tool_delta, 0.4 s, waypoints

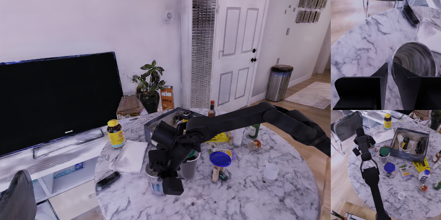R -45 462 413, -49 86 11, -15 -21 97, 10. Camera 582, -2 43 90, 100 5 0

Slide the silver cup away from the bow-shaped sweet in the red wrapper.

R501492499500500500501
